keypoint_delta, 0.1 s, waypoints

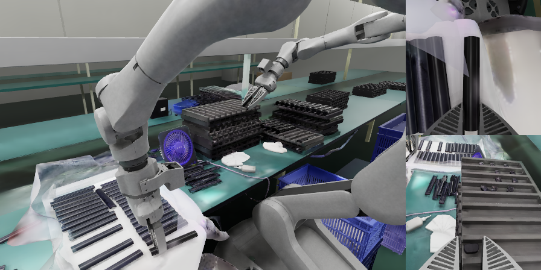R 204 279 1105, -63 67 -40, -60 -9 79, 29. L -107 474 472, 13 99 8, 53 0 -85, 19. Camera 490, 0 36 93, 100 0 0

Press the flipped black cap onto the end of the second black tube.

R500502500497499504503500496 L500500500496499506502499495
